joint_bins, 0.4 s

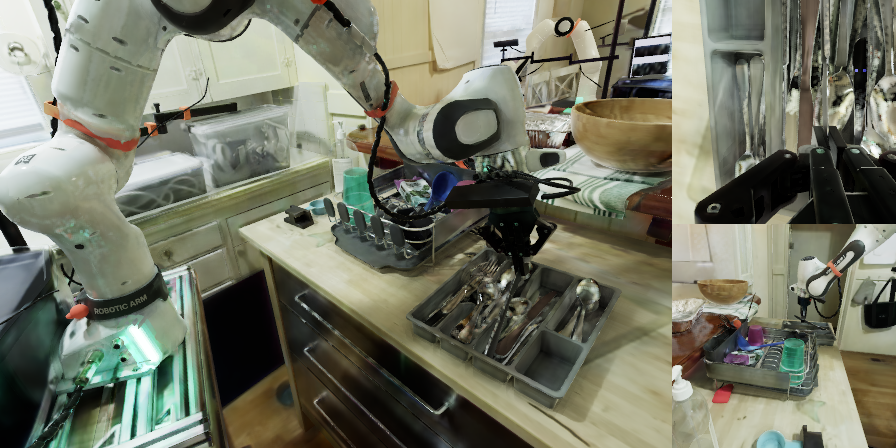R joints -13 34 -5 -101 -18 143 -25, 656 -249 104, 8 -27 -96, -35 89 -28, 3. Camera 172 -647 495, 30 84 -44, 92 -38 -10

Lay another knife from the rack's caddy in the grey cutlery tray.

127 143 128 140 129 131 128 1
